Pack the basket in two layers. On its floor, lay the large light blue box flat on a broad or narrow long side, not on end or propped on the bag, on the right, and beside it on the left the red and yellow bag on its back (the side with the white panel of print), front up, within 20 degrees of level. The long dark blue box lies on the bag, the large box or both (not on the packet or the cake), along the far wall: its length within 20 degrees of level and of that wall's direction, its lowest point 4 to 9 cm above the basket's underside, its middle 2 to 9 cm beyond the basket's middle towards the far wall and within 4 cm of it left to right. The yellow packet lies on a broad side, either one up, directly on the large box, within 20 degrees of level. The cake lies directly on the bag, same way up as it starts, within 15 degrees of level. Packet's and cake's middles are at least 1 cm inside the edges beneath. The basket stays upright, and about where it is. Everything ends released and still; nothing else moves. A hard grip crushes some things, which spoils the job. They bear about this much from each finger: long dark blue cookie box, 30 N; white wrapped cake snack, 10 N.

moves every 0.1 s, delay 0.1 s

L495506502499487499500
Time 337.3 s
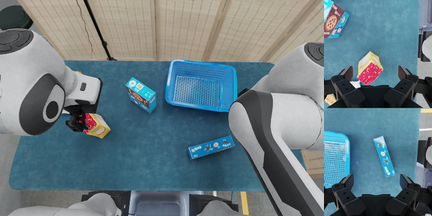C568 R561638291498600500495500400085e556554172 L438638296501600500492500400085e430555178

L490513503499473498500
L486519505498462497500
L484525506498457496500
L484529507497455495500
L485530507497454495500
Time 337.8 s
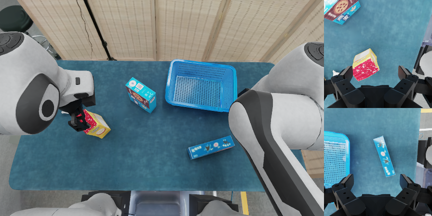C568 R561638291498600500495500400085e556554172 L434641297504600500528499404085e433554179

L485530507496454495500
L486529507496454496500
L486528506496454496500
L487527506497454496500
L487526505497454496500
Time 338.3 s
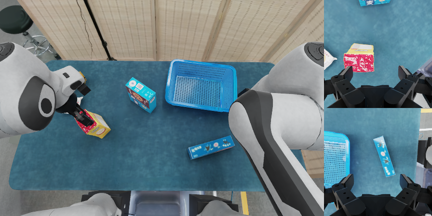C568 R561638291498600500495500400085e556554172 L427649299509600501576493435085e438552185

L487526505497454496500
L487525504497454496500
L488525504497454496500
L488524503497454495500
L488524503497454495500
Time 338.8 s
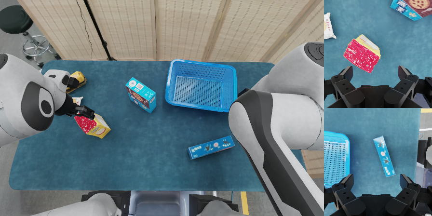C568 R561638291498600500495500400085e556554172 L422656301513599505598488487085e441550190

L488524503497454496500
L487524502497454496500
L487525502497454496500
L486525502497454496500
L485527503498466497500
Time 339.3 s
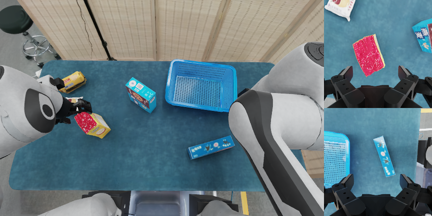C568 R561638291498600500495500400085e556554172 L418663302514599510589483543085e444549195

L484528503498478498500
L489522502499488498500
L494516501499493498500
L498511501499496499500
L500506501499497499500
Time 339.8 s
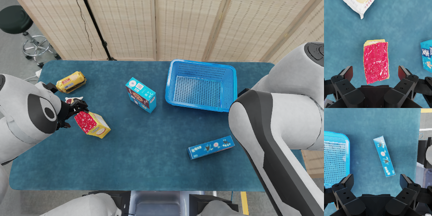C568 R561638291498600500495500400085e556554172 L413669303513598512577483562085e443548201

L500505501500497499500
L500504501500497499500
L500504501
L500504500
L500504500
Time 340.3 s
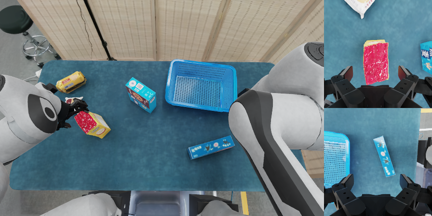C568 R561638291498600500495500400085e556554172 L413670303514598512575482563085e443548202

L500502500
hold
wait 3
L504505500
L508512499500498500500
L508520500
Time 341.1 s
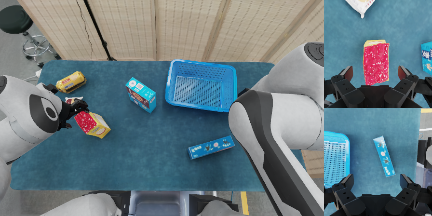C568 R561638291498600500495500400085e556554172 L413671303514598512575482564085e442547204

L508525500
L507528501
L507528502
L508527503
L508526504
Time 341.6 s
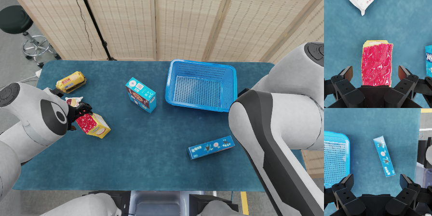C568 R561638291498600500495500400085e556554172 L414679304513598512573482566085e440547210

L508523503
L507521503500503500500
L506515502500504500500
L505509502500504500500
L505504502500504499500
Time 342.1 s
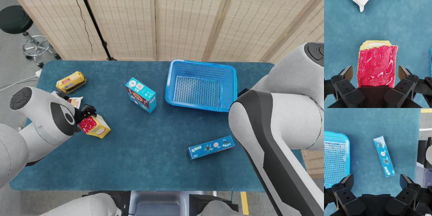C568 R561638291498600500495500400085e556554172 L416687304512599511572483567085e436546218

L504500502501503499500
L504499503501503499500
L504499503501503500500
L503499503
L502499502
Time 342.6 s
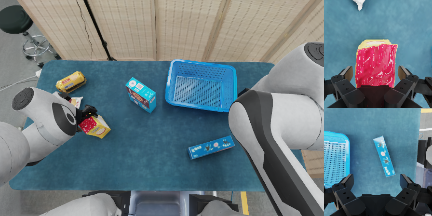C568 R561638291498600500495500400085e556554172 L417687304513599511573483566085e436546219

L500499501500501500460
L498499500500500499460
L498499500500500499460
L499499500500500499460
L501500500500500500475
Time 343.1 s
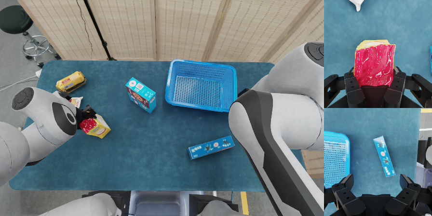C568 R561638291498600500495500400085e556554172 L417687305513598512574482565053e436546219

L501500498499500500481
L501501498499500500482
L501501498499500500482
L501486498499500500482
L501471498
L501449499
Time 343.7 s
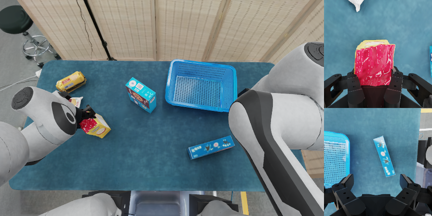C568 R561638291498600500495500400085e556554172 L417686305514598511574482565048e436546217

L496429500
L492438499502498503490
L489455496502498504490
L489477493501498504490
L490492491500498504490
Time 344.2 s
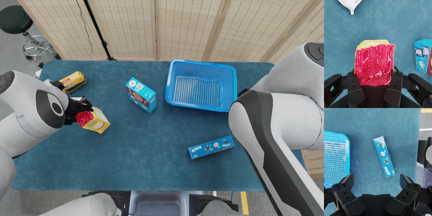C568 R561638291498600500495500400085e556554172 L419670307517598512575479563048e441547205

L490498492499497504490
L490499492499497504490
L491497494499498504490
L494495497500499503490
L498495498
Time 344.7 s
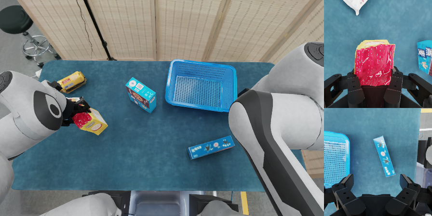C568 R561638291498600500495500400085e556554172 L417669305515598511574482565048e442548203

L500496499
L502498499
L502500499
hold
hold
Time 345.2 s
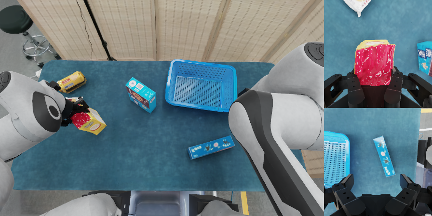C568 R561638291498600500495500400085e556554172 L417668305513598512574483565048e444548201

hold
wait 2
L500478501
L500455501
L502433503
L503419506503502501490
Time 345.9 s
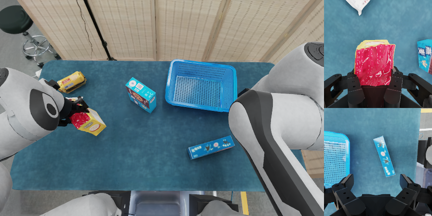C568 R561638291498600500495500400085e556554172 L417664304514599509574484565048e445549198

L516423511505510504490
L529432515507518507490
L548455523508528510490
L563475529508536513490
L572490532508541514490
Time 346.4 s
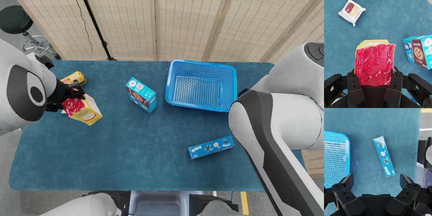C568 R561638291498600500495500400085e556554172 L425639308506599514585488551048e451553186

L573497534509543514490
L571499536509543514490
L570499539509544514490
L571500541508544514490
L574500543508544513490
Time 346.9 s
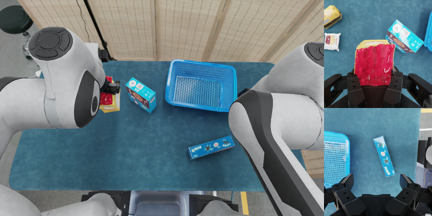C568 R561638291498600500495500400085e556554172 L450636317493597525600507502048e450554185

L576501543507544513490
L577501543507544513490
L578501543506544513490
L579501542506544512490
L580501542506544512490
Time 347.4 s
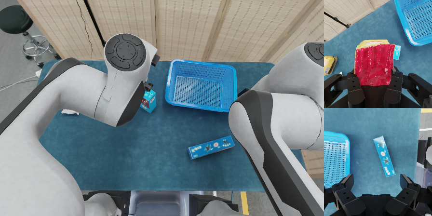C568 R561638291498600500495500400085e556554172 L475636329488591540583531454048e449550194

L580502542506544512490
L580506541506544512490
L579510542505543512490
L577518542505542512490
L576525542504541511490
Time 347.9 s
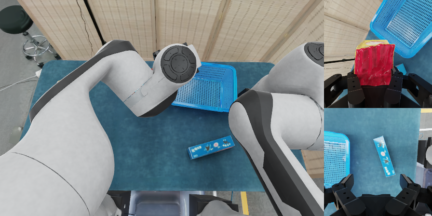C568 R561638291498600500495500400085e556554172 L501637339493584554540552425048e448548212

L573533540503538509490
L570540538502534506490
L560547535500527502490
L551553531498521501490
L537556526497513499490
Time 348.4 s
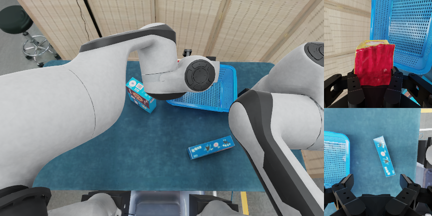C568 R561638291498600500495500400085e556554172 L522647351504578562495562422048e443551240

L527556522497508499490
L520555519497504499490
L516553517498502499490
L515552516
L514553515
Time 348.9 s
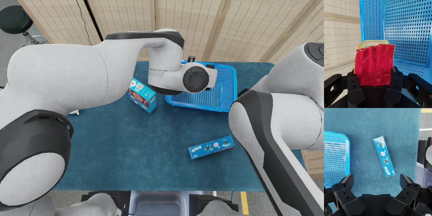C568 R561638291498600500495500400085e556554172 L527665357508579561487561422048e442561260

L514553514
L514553514
L514548512
L513542511
L512531508
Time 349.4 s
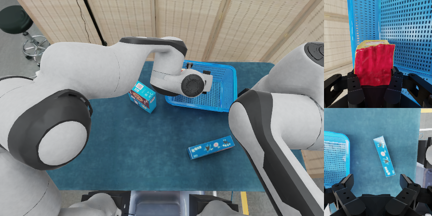C568 R561638291498600500495500400085e556554172 L528680361508579560488561422048e444569269

L511521505
L510514503
L510511501
L509511501
L508512500
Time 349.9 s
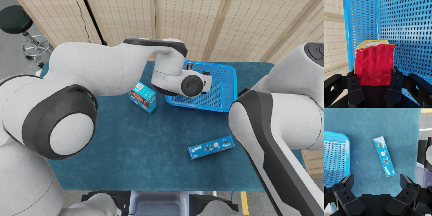C568 R561638291498600500495500400085e556554172 L529684363509579560488561421048e445572273

L508511500
L506510500
L503507500
L501507499
L499506498
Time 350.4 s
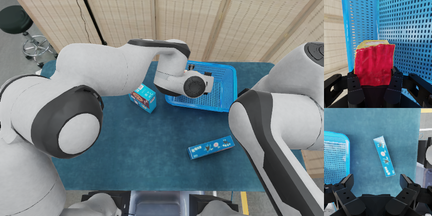C568 R561638291498600500495500400085e556554172 L531685363509579561488561422048e447573273

L499506497
L499506497
L499512497495500500537
L499517496492500500537
L498524493490500501537
L498527490488501501528
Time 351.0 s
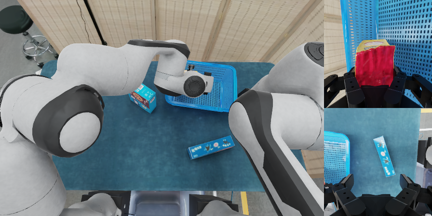C568 R561638291498600500495500400085e556554172 L531687363509580559488559420063e447574274

L498523490489501501517
L497517490490501501505
L497512494493501501500
L497509496496500501500
L497505497495500501500
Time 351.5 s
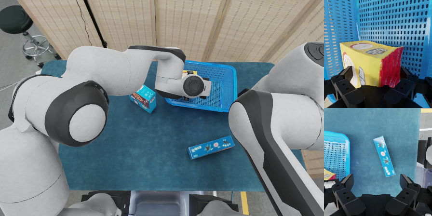C568 R561638291498600500495500400085e556554172 L531698359508586550487550415085e447579278

L496504496493500501500
L496503495490500502500
L496501494488501502500
L496501493487501503500
L495500491486501502500
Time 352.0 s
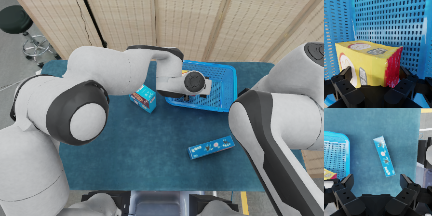C568 R561638291498600500495500400085e556554172 L531699358507589544487545412085e447580279

L495501489485501502500
L495502487485501502500
L496503488488501501500
L496504488491501501500
L496505488492501500500
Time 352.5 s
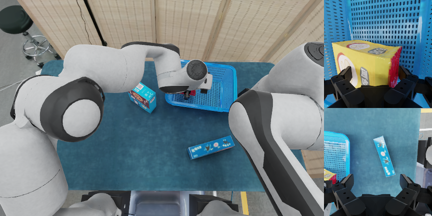C568 R561638291498600500495500400085e556554172 L531698358505594535486535407085e444581280

L496505489493501500500
L496489486493501500500
L495474482494501500500
L494460480495501500500
L493448478496501501500
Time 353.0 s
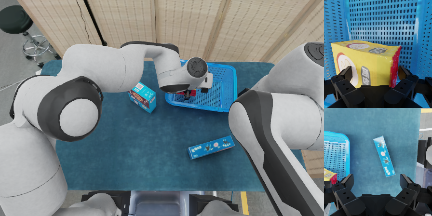C568 R561638291498600500495500400085e556554172 L531696357506595531487532406085e443580280

L489440477498501502500
L486436476499502503500
L484452477499502503500
L483470479499502504500
L484486482498502503500
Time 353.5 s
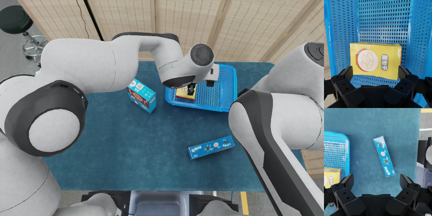C568 R561638291498600500495500400085e556554172 L532679354507595531487532406085e441572274

L486495483497502503500
L488497485496502502500
L489496486497502502500
L491494489
L493493492
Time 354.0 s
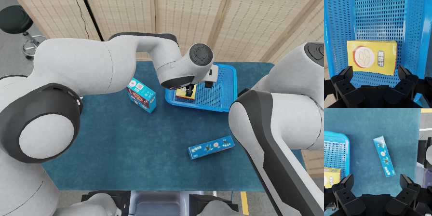C568 R561638291498600500495500400085e556554172 L530679351506595529486530406085e440570271

L496493495
L498496497
hold
hold
L502502502
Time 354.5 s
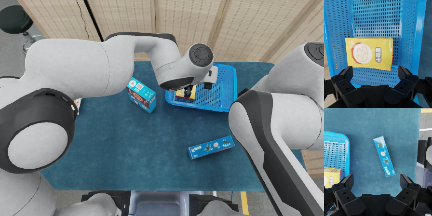C568 R561638291498600500495500400085e556554172 L528676349504595530484530406085e439567268

L502502502
L502502502
L502502502
L502502502
L502502502
L502502502
L502502502
L502502502
L502501502
L502500503
L502500503
L502499502
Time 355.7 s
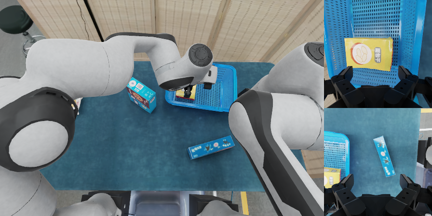C568 R561638291498600500495500400085e556554172 L528677349505596529485529406085e439568269

hold
hold
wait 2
L481487502498495500500
L462475504496490499500
R481506511500504500500 L440466507496487499500
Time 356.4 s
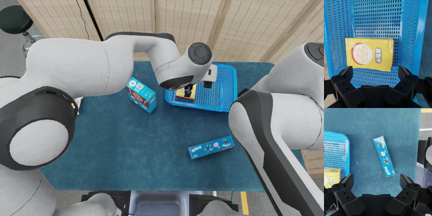C568 R561638291498600500495500400085e556554172 L528676350505596527488528405085e438567268

R462512522500507500500 L424461508496486501500
R444518533500510500500 L415468504497486502500
R435524540498512500500 L413478498497487503500
R433526543497513500500 L414489494497488503500
R434525546497513501500 L416496493497489503500
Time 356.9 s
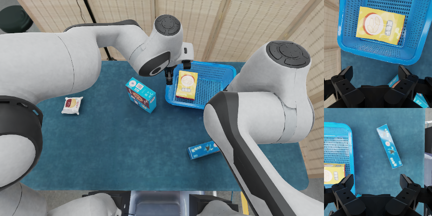C568 R547642297500600503485503401085e555552179 L503665357505598522505521402085e430560260

R435525547497513502500 L417499494497489503500
R435524547497513502500 L419500495498490502500
R434524547497514502500 L420500497498490502500
R433523546498514502500 L420500498498490502500
R433524546498514502500 L420500498498489502500
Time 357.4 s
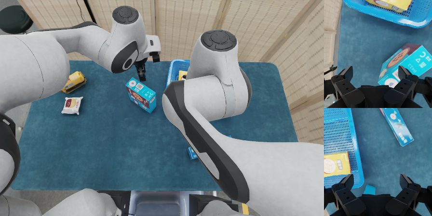C568 R523650311500600502470502405085e552547201 L473665360502599516518516403085e425556252

R434524547498514501500 L420500499498489502500
R435524547498514500500 L419500498497489502500
R435525548498514500500 L420499498497490502500
R434526549498514500500 L421498498496490502500
R434526549499514500500 L422497499496490502500
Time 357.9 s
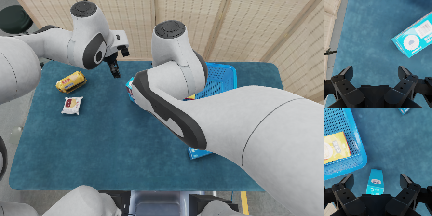C568 R500657325500600501454501411085e548549224 L443666363501599513531512406085e420555249

R435526548499513500500 L423495501496489501500
R437525546499512500500 L424496503496489500500
R449521538498509500500 L426498505495489499500
R462517531498506499500 L427501507495490499500
R479511522498503498500 L429509509495490498500
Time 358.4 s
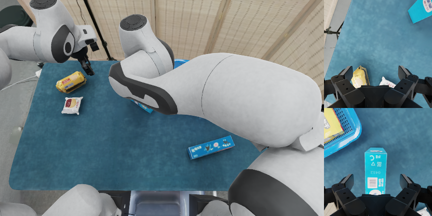C568 R477664338498600501442500418085e543557246 L413664364498600509544509411085e415556249

R492506515499502498500 L430516510495489497500
R499502509 L434531510495489498500
R502500506 L437542510495489498500
R502500504500501497500 L444551509495490499500
R502501503 L450555509495490500500
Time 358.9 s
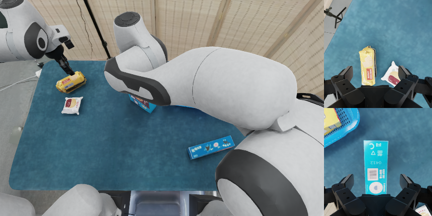C568 R473666342498600500441499419085e541561252 L387672367501600504556503418085e404563255

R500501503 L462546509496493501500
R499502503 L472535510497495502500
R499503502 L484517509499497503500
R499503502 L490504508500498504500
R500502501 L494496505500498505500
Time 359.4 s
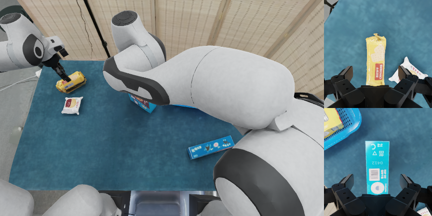C568 R473666342500600500440500420085e541562252 L376689368505600500561497421085e395574263

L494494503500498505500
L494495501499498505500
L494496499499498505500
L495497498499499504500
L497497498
